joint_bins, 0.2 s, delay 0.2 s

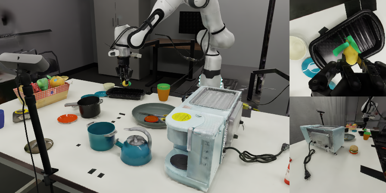R joints -23 25 -30 -116 20 136 -48, 370 -458 96, 1 3 -100, 28 96 3, 33. Camera 1616 296 555, -84 -41 -36, -44 90 0

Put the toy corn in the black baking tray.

137 120 125 110 128 139 145 0
